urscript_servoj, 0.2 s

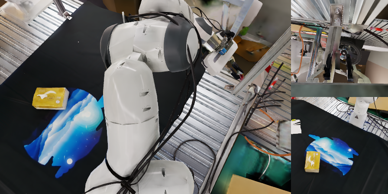R joints -53 46 -30 -102 -44 109 -8, 588 -95 108, -13 -92 -37, 99 -8 -15, 26. Camera 12 -28 859, 33 25 -91, 55 -83 -3
servoj([-0.9188, 0.7946, -0.5274, -1.7859, -0.7705, 1.9016, -0.1403])
rq_move(174)

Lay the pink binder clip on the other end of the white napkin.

servoj([-0.9125, 0.7811, -0.5351, -1.8188, -0.8050, 1.9307, -0.1260])
rq_move(255)
